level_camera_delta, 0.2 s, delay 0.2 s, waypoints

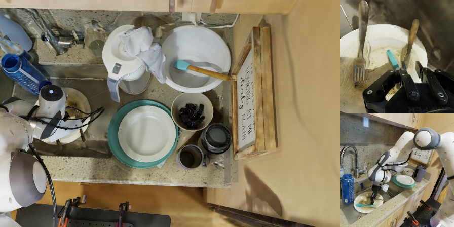R -491 1204 271, -32 94 -14, -77 -34 -54, 28. Camera 1276, 1 96 27, 100 -1 0

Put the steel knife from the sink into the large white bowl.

R485532496498499500501
